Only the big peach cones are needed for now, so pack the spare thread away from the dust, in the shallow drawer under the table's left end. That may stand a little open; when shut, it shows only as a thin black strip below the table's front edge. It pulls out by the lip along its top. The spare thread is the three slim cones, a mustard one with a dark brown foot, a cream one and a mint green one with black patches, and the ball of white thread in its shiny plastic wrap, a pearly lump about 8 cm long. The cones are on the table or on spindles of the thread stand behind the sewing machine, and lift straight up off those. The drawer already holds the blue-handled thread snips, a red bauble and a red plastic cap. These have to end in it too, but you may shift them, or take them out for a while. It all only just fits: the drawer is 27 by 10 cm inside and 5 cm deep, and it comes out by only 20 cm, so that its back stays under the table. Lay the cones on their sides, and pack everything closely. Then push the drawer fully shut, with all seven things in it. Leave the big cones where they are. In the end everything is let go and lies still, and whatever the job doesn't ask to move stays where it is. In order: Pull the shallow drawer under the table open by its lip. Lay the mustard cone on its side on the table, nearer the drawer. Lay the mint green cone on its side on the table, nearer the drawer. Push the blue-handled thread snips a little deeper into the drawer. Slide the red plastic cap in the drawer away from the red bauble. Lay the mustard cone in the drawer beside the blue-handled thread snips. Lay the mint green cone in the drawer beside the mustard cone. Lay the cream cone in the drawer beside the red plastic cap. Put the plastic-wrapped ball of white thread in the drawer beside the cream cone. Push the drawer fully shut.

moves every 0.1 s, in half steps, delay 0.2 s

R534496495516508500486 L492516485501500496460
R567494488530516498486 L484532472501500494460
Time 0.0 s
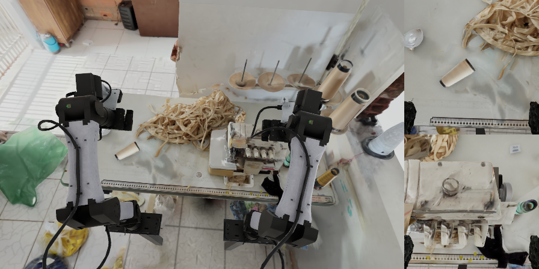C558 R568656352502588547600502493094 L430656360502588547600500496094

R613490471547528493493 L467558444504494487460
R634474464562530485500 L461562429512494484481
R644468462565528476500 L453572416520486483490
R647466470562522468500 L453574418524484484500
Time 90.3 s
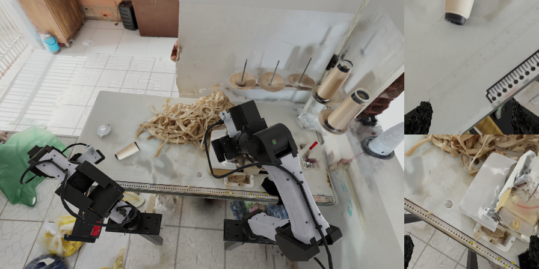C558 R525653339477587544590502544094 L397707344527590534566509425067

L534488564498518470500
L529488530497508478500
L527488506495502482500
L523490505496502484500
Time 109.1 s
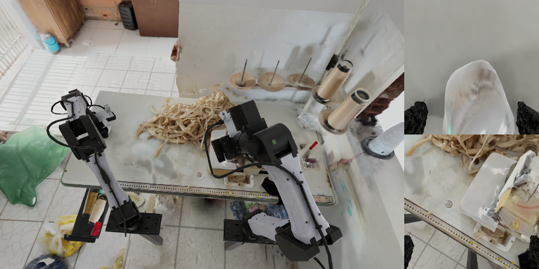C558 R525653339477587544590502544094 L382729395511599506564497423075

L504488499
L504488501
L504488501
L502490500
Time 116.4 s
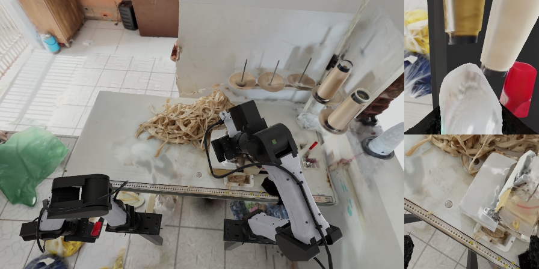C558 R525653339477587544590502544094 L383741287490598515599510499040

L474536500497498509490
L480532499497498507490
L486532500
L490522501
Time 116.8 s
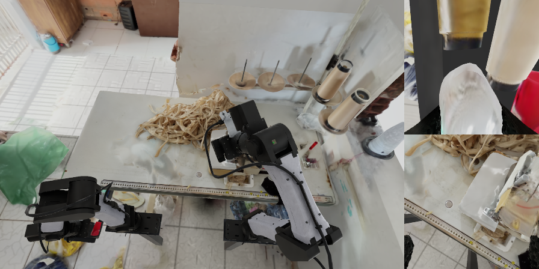C558 R525653339477587544590502544094 L381747288490598515599511499040

L492510501
L492502499
L492500499
L494500499
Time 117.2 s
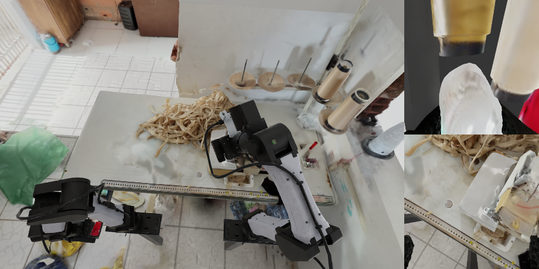C558 R525653339477587544590502544094 L381750288489598515599512499040

L494500499
L496500499
hold
hold
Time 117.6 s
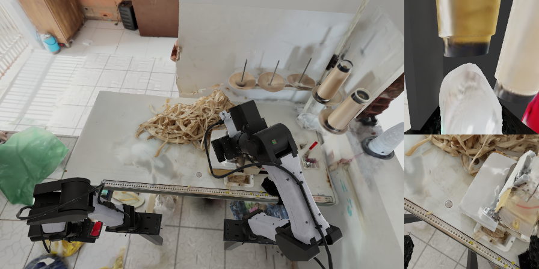C558 R525653339477587544590502544094 L380750288487598515599513499040

hold
hold
hold
hold
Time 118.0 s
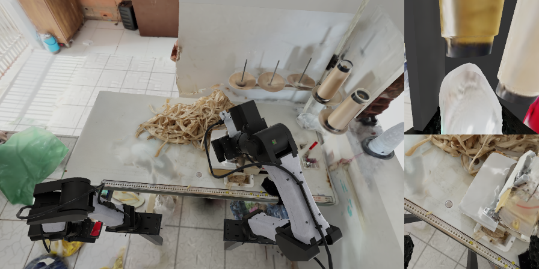C558 R525653339477587544590502544094 L380750288487598514599513500040

hold
L500500500500500498514
L500500500500500498508
L500500500500500498507
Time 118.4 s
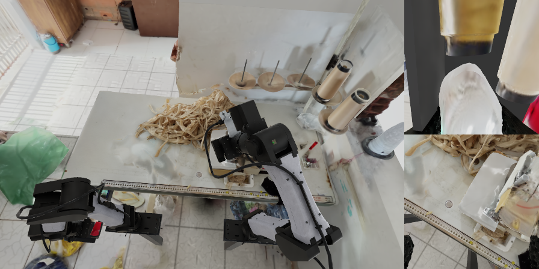C558 R525653339477587544590502544094 L380750288487598514599513500040

L492498501
L492498499
L492498499
L492498499
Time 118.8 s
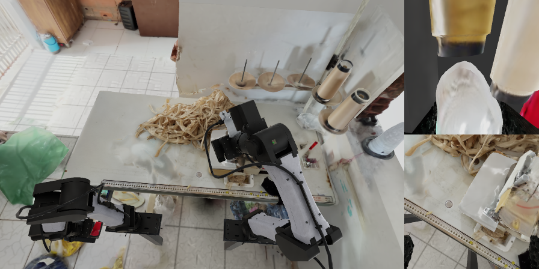C558 R525653339477587544590502544094 L381751288489599513599511500048

L498480500
L506462499502500498500
L508444499
L512430498
L520410499505502493500
L531396501506504489500
L534384485522496487460
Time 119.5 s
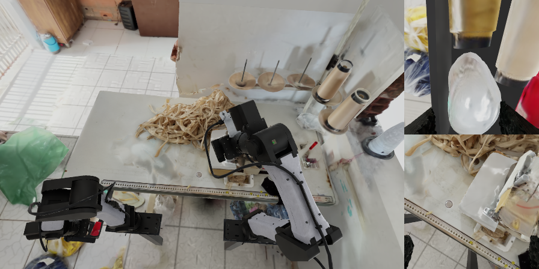C558 R525653339477587544590502544094 L380744287487598513599513499048

L543384473540488482460
L548404456559476477471
L548422458572474479494
L546448471570476483500
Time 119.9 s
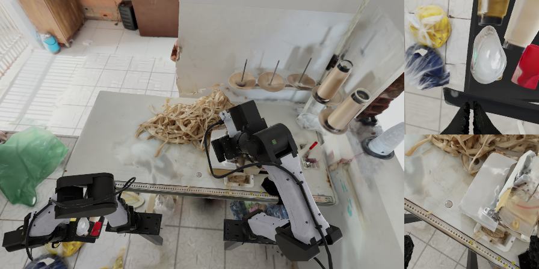C558 R525653339477587544590502544094 L378725278485597520598513512000

L540458484565482488500
L530464512547492493500
L520468527532500497500
L519474535524504498500
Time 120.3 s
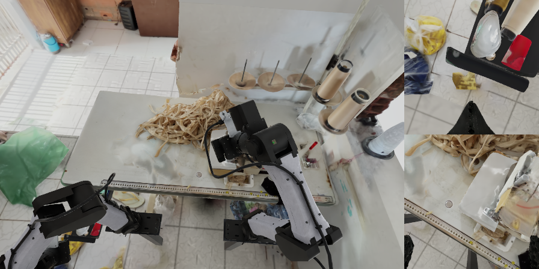C558 R525653339477587544590502544094 L382721267485590541595502530000

L519478534520504497500
L517480530518504497500
L516482528516504498500
L513484522514502498500
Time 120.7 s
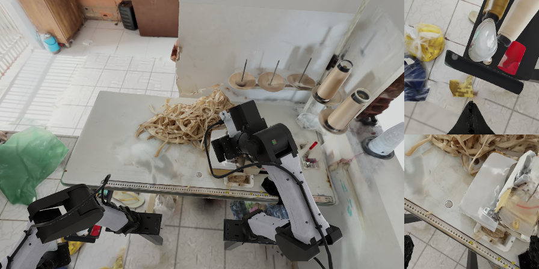C558 R525653339477587544590502544094 L382720269485588545596501529000

L511486517510502497500
L508490511506500497500
L505494503
L504498501
